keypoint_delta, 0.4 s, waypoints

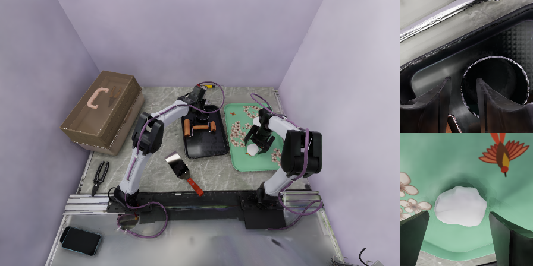R 310 834 399, 4 100 7, 79 1 -61, 77. L 2 811 630, 19 74 64, 96 -2 -27, 29. Camera 862, 2 86 50, 100 -2 0

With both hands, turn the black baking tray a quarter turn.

R460430464529484532475503547 L376458545569491436573511473
